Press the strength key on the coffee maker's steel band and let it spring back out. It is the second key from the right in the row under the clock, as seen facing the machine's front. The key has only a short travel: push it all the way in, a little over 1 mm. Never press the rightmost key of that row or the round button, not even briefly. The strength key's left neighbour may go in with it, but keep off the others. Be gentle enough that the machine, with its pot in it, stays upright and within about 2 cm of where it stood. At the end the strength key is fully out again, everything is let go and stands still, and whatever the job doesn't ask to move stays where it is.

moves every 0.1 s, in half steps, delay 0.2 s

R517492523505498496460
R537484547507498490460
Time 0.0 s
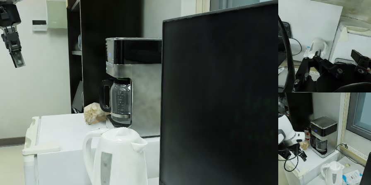C510 R420517440524597503456508589087e301416395

R554478568511496486460
R564474581513496485460
R569474587513498485460
R570474589514498487460
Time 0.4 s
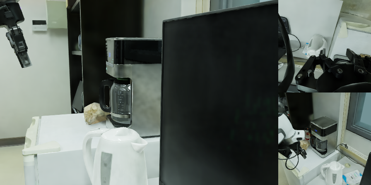C510 R424515445529595506454508589059e302416396

R573474590514498487460
R573474590516498486466
R574474587516498486476
R573474590516498486486
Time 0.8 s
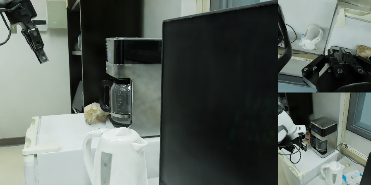C510 R432512457536592513452507588019e309415399

R573474590514498487500
R573472590514498487500
R575472591516498486500
R575472591516498486500
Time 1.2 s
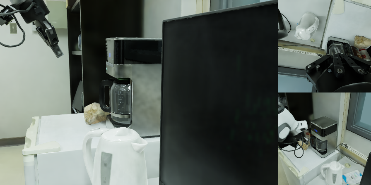C510 R441508468543588520450505587001e316414403

R571474586516498486500
R557482566511500490500
R549484559510500493500
R546482551510500493500
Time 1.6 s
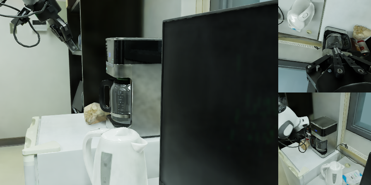C510 R449504479549583526449504586001e323414407

R542480549509500491500
R538482544508500494500
R529488533506502495500
R527490529505502496500
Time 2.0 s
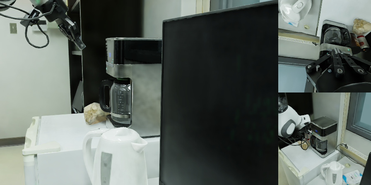C510 R454503485552580529448503585001e328415410

R523490527505502496500
R523488527505500496500
R525488526505500496500
R524488522
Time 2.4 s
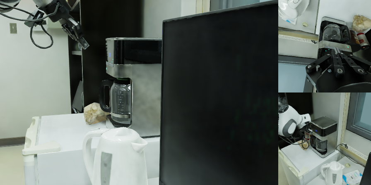C510 R456502488553579531448502585001e330416411

R521490521
R521490521505500496500
R518490520
R515492517
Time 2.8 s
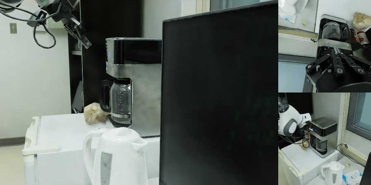C510 R458501490554578532448502585001e332416412

R513494514
R512492512
R511492510
R511492510
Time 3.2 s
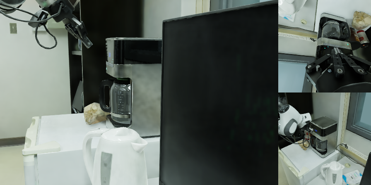C510 R459501491554577533447501585001e333416412

R509494509
R508498507
R504500505
hold
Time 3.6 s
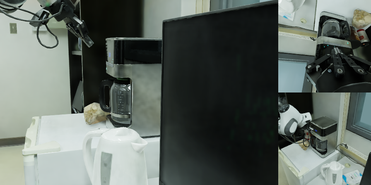C510 R460500492555577533447501585001e333416413

hold
hold
hold
hold
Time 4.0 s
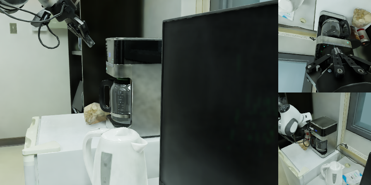C510 R460500492555577533448501585001e334416413

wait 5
R509526500
R518554505
R526576508
R536590507
R543588507
R545574508
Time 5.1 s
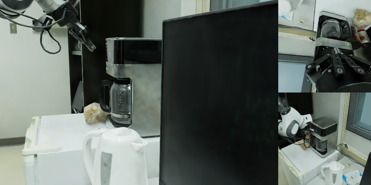C510 R462508494555577533447501585001e338418415

R541552507
R542534509
R539522508
R539514508
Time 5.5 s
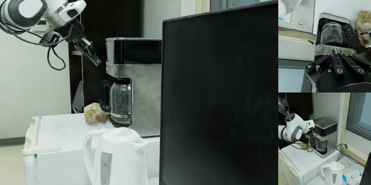C510 R465517495555577533447501585001e345421419

R533510505
R532508503
R529506502
R529504502
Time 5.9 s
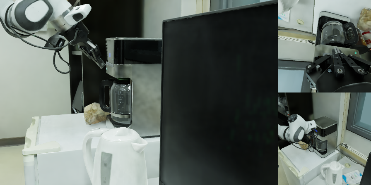C510 R469519496555577533448500585001e349423421

R529504502
R529504502
R525506502
R518506501
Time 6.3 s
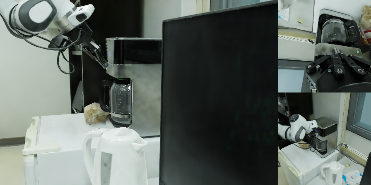C510 R472519497555576533448500585001e351424422

R513506499
R510506498
R510504498
R510504498
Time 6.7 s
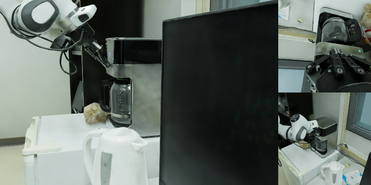C510 R473519497556576533448500586001e352424422

R510504498
R510504498
R510502498
R508502498
R508502498
R508500498
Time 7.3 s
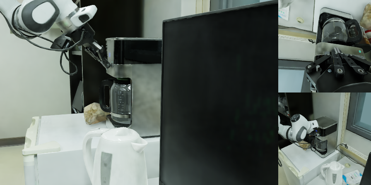C510 R473519497555576533448501585001e352424422

R508500498
R508500498
R507498501
R505498502
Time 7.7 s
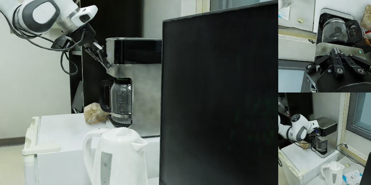C510 R474520497555577533448501585001e352424422

R503498503
R503498503
R503498503
R503498503
R503498503
R503498503
R503498503
R503498503
R483496497
R462496489
R446486483
R433480480
R425472477
R424470478
R421458477
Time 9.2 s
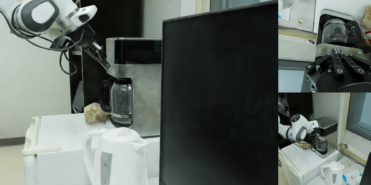C510 R473519496555577533447501585001e351424421

R421448477
R430458477
R438472480
R443490482
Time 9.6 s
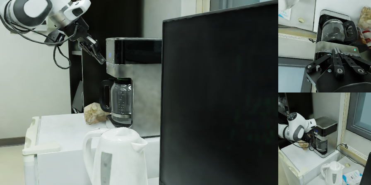C510 R469514495556576534447502585001e347421419

R449500486
R452504487
R455502488
R457500489
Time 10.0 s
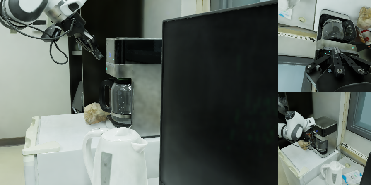C510 R467511494556576534447502585001e343420418

R465498487
R477500489
R490502492
R500504496
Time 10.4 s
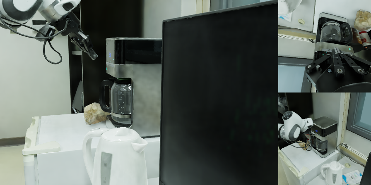C510 R462511493555576534447501585001e340419416

R507504501
R509504505
R507504506
R507504506
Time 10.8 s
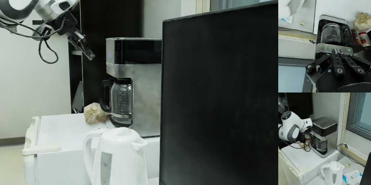C510 R460511492555577533448501585001e339418415

R507502506
R507504506
R507502506
R507502506
R508500507
R507498506
R506498504
R503498503
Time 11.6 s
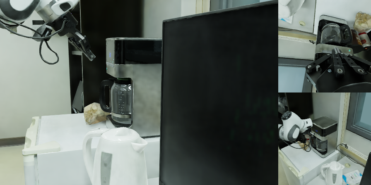C510 R461512492555577533448501585001e339418416

hold
hold
R497498497500500500540
R492496497500500500540
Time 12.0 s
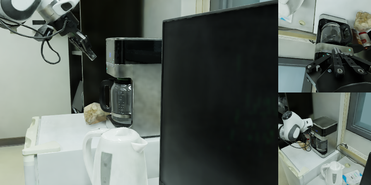C510 R461512493555577533448501585001e340418416

R492496497500500500540
R492496497500500500540
R492496497500500500540
R494496496500500500540
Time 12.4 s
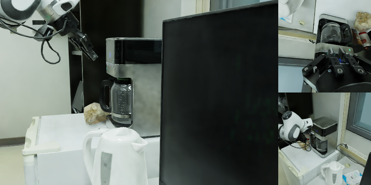C510 R461511493555577533448501585027e340418416

R494496496500500500540
R494496496500500500537
R494496496500500500527
R494496496500500500518
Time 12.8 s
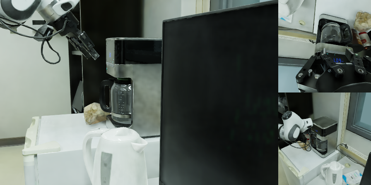C510 R461511493555577533448501585065e340418416

R494498496500500500508
R494500496
R494502496
R496502495
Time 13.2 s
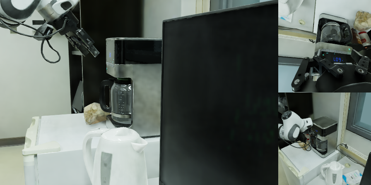C510 R461511493555576533447501585087e339418416

R497502497
hold
hold
hold
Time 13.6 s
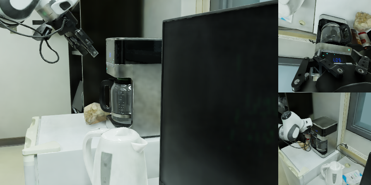C510 R460511492555577533447501585087e339418416

hold
hold
hold
hold
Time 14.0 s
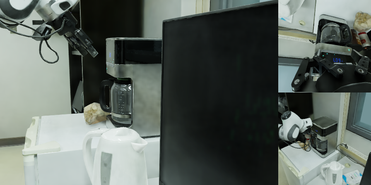C510 R460511492555577533447501585087e339418416

hold
hold
hold
hold
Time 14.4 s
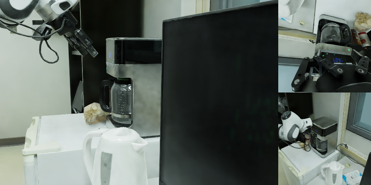C510 R460511492555577533447501585087e339418416

hold
hold
hold
hold
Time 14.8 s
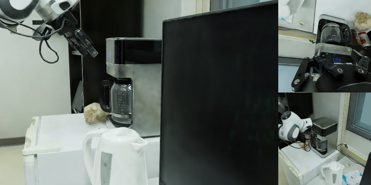C510 R460511492555577533447501585087e339418416

done
